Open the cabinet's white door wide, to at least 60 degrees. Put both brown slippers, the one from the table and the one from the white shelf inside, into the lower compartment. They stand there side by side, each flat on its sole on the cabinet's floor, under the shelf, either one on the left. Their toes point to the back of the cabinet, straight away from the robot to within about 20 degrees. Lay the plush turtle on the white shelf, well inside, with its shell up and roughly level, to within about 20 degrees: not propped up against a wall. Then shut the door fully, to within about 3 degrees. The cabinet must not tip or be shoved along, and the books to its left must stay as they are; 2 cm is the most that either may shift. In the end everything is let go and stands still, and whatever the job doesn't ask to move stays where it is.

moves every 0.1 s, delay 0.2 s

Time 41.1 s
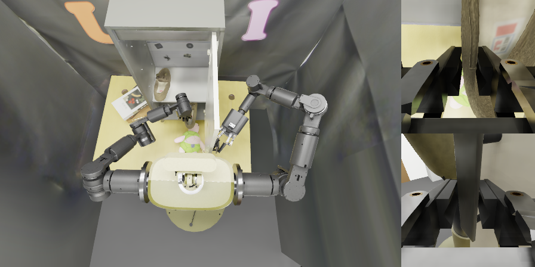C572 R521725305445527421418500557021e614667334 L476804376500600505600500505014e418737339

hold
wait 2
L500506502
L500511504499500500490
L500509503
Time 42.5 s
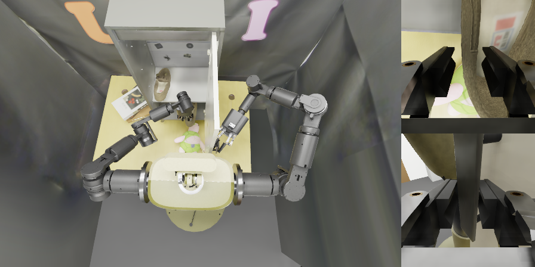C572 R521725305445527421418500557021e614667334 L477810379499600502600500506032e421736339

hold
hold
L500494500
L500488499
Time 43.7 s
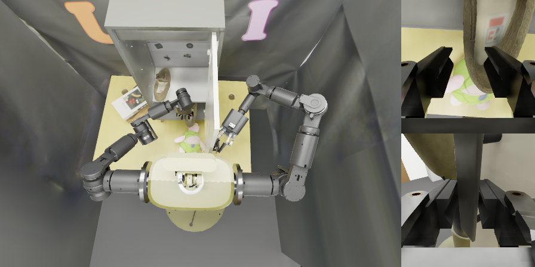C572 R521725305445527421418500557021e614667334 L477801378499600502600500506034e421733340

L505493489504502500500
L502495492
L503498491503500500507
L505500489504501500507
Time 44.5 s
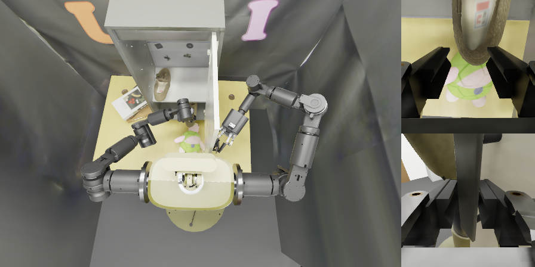C572 R521725305445527421418500557021e614667334 L481796370500599512600499503040e420738338

L505500488504501500500e507514489
L504500489504501500500e508514489
L504504489504500500507
L504507490504500501507
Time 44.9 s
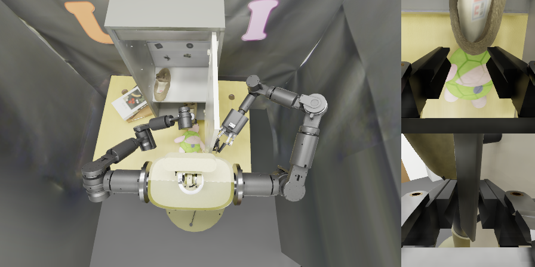C572 R521725305445527421418500557021e614667334 L482796366500598518600499502040e422743335

L504509490504501501505
L503507493503501500500e509519482
L502509495
L501512498502500500500
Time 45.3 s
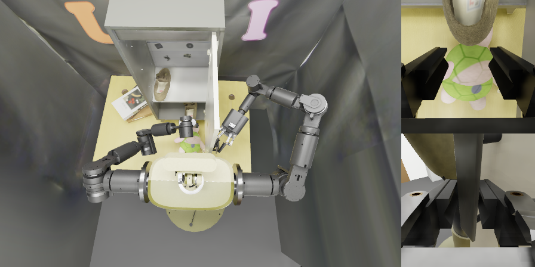C572 R521725305445527421418500557021e614667334 L484799362500597525600500501045e424749330

L500514499e503517483
L500513499501500500500
L500512501502500500500
L500513503503500500500
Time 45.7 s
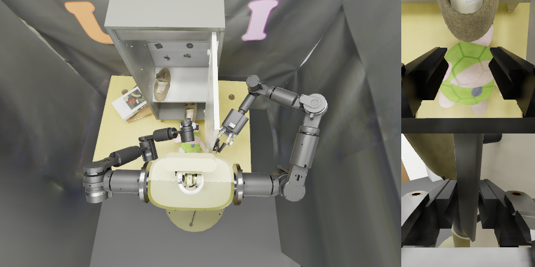C572 R521725305445527421418500557021e614667334 L484804361500596527600500500045e425755323

L500514502503500500500
L500511501
L500506507504500500500
L500502513506500500500
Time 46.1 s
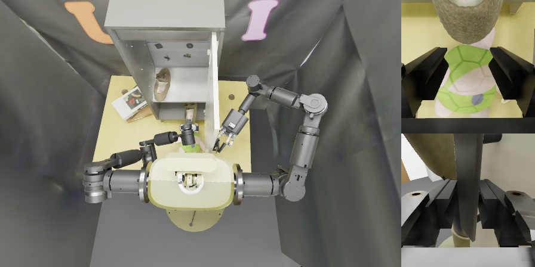C572 R521725305445527421418500557021e614667334 L484809361500595530600499500045e425760318

L499501514506499500500
L499500512506500500500
L500500512506500501500
L500501513506500501500
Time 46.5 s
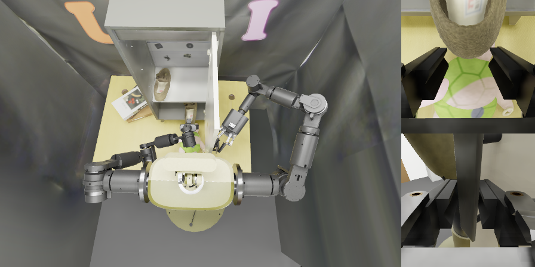C572 R521725305445527421418500557021e614667334 L484810367500592538600499501045e425763315

L500500514506500500500
L500500513506500500500
L500500513506500500500
L499500514506500500500
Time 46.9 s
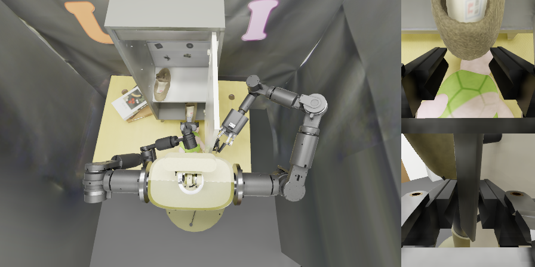C572 R521725305445527421418500557021e614667334 L484810372500588547600500500045e426765312

L499500514506500500500
L500501512506500500500
L500500512506500500500e501506490
L499500514506500500500
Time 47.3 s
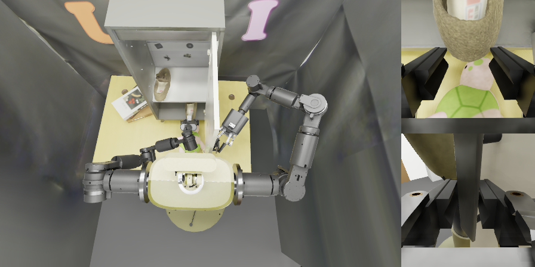C572 R521725305445527421418500557021e614667334 L484809378500584555600499500045e425767310

L499500514506500500500
L499500513506500501500
L500500513506500501500e502505489
L500501514507500500500e502506487
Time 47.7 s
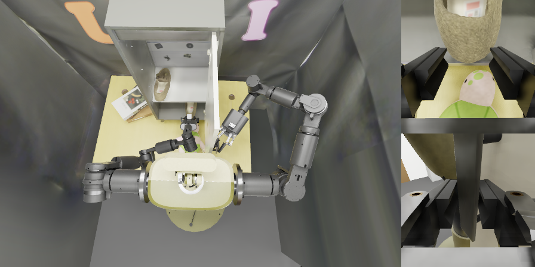C572 R521725305445527421418500557021e614667334 L484809384500578562600499500045e424769307

L499501513507499500500
L500500512505500500500
L500500512505500500500
L499500514507500500500e502505489
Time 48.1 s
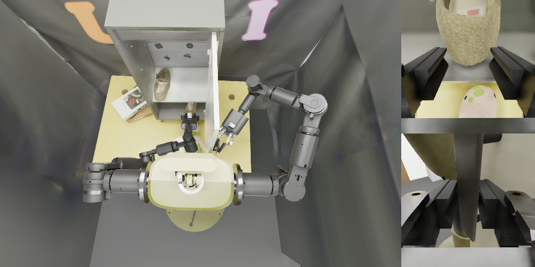C572 R521725305445527421418500557021e614667334 L485809389500572569600500500046e424771304

L499500514507500500500e503506486
L499500512505500500500
L500497501501500501508
L500494491499500500508
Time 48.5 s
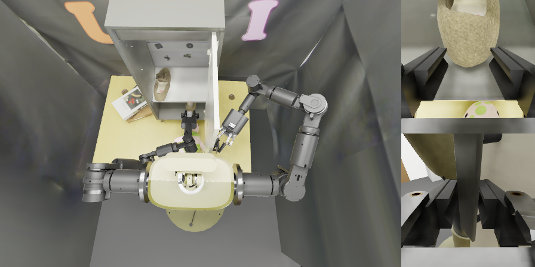C572 R521725305445527421418500557021e614667334 L484809395500565576600499500046e423773301

L500493488498500500507e508503487
L500494489e510502486
L501494489497500499510
L500494489497500500509
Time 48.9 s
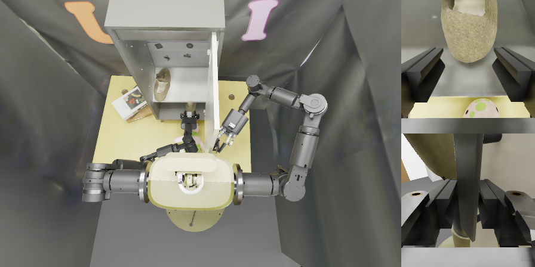C572 R521725305445527421418500557021e614667334 L484807392500566575600500500052e425773299

L500494489498500500507
L500494489498500500500
L501497494
hold
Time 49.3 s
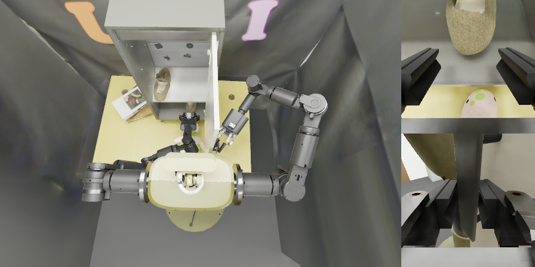C572 R521725305445527421418500557021e614667334 L484804388500568573600500500060e426773296

hold
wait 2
L499500500e500499502
L498499502498500499500e498498506
L497498504496499498500e496496513
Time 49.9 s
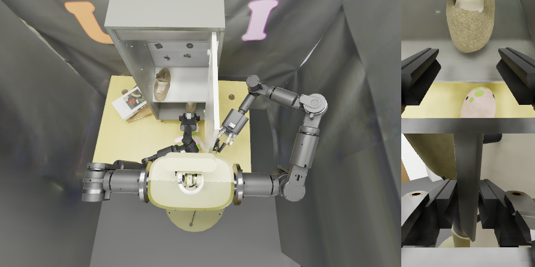C572 R521725305445527421418500557021e614667334 L484804387500569572600500500060e427773296

L495497506495499497500e493494519
L493495507494500496500e489493523
L492492507494500496500e487490527
L492489506493500496500e486487531
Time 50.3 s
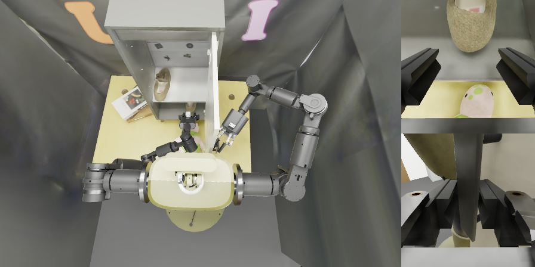C572 R521725305445527421418500557021e614667334 L483803388502574568600496501060e425771302

L493484505492502496500e485483533
L494479504492503496500e484480535
L493475501492503497500e483477535
L493472498492505498500e483474534
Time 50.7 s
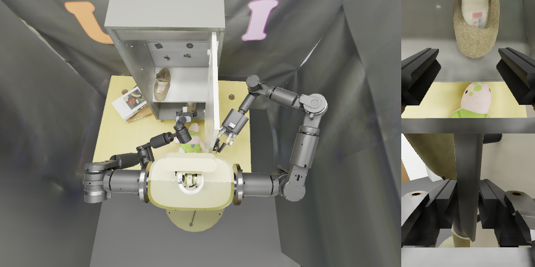C572 R521725305445527421418500557021e614667334 L480798390508581558599490500060e419765315

L492469495493506498500e481472533
L491468492493506499500e481471530
L489467489494507500500e483469528
L488466488496508501500e483469525
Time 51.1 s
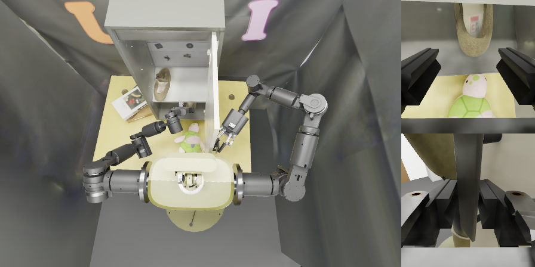C572 R521725305445527421418500557021e614667334 L477784388515587546599486493060e412752331

L487469487496507502500e485470521
L488470487497506502500e487471518
L488474489498506502500e488475514
L489480490498505502500e490480511
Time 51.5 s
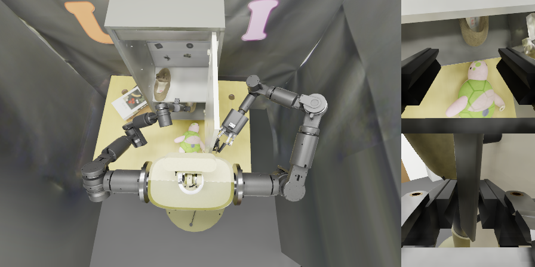C572 R521725305445527421418500557021e614667334 L472772383518590540598487484060e406742339

L491486492499504502500e493485507
L494492496e496491504
L498497499e498496502
hold
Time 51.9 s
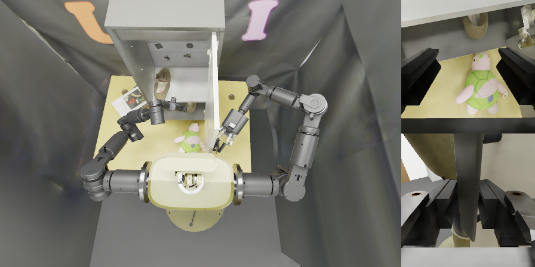C572 R521725305445527421418500557021e614667334 L468764379518591537597489478060e402734344

hold
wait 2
L498495505501500500500e502499500
L495484519505499500500e507499500
L488472533509497501500e513499499
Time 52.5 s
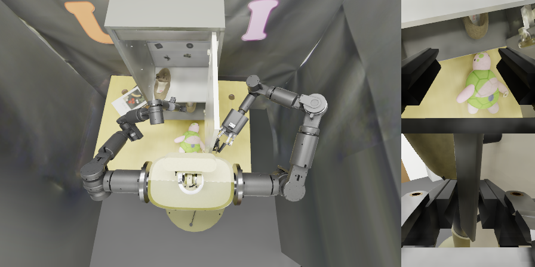C572 R521725305445527421418500557021e614667334 L467764379518591537597490478060e403733344

L481465539510496501500e518499498
L473464538509494502500e520499497
L467469531507493503500e521498497
L467477522504493503500e520498496
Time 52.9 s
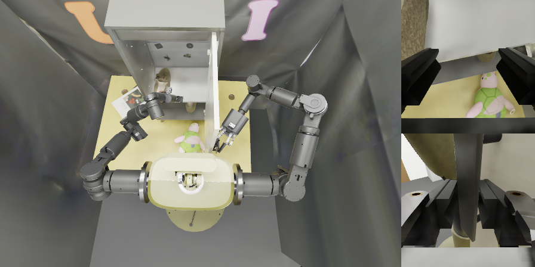C572 R521725305445527421418500557021e614667334 L461751393515586549598494481060e408733343

L472486513501494503500e516498497
L483493505500496502500e509498498
L495497501e504500499
hold
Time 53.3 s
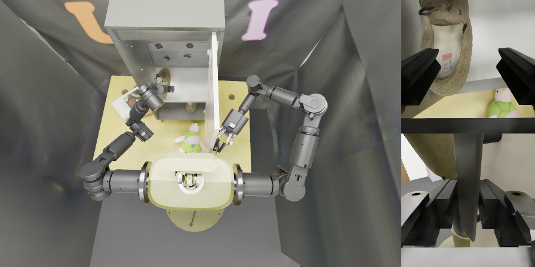C572 R521725305445527421418500557021e614667334 L449743402507584554599499489060e415732342

hold
hold
hold
L500505503502501500490
L500511505503501500490
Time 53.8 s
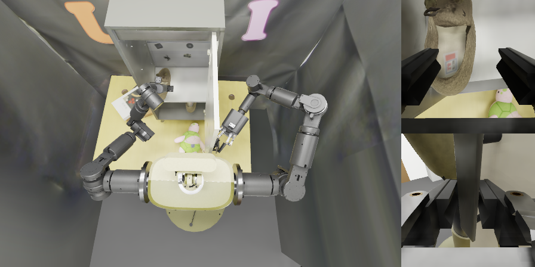C572 R521725305445527421418500557021e614667334 L448743402506584554599500490060e415733342

L500513506502501500492e480509501
L500510505e478503503
L499510505502501500491
L500512505503501500491
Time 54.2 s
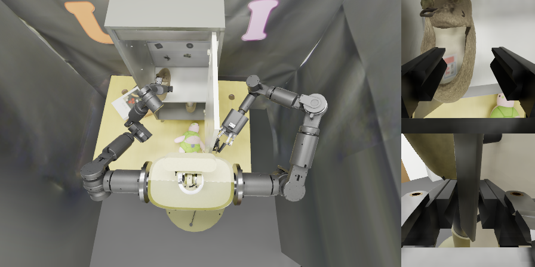C572 R521725305445527421418500557021e614667334 L448746404507582556599500489048e411736341

L500513505502501500493
L500509505e485504500
L500509504e484502501
L500512505501500500500
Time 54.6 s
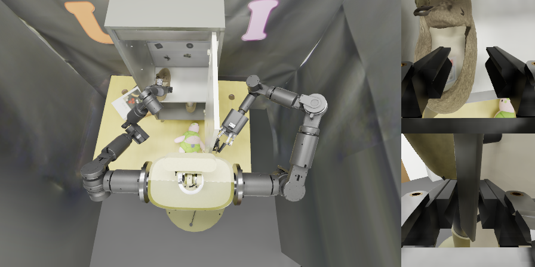C572 R521725305445527421418500557021e614667334 L448751406508581559599500487037e406739340

L500513505
L500511504
L500510504
L500512504e490503499
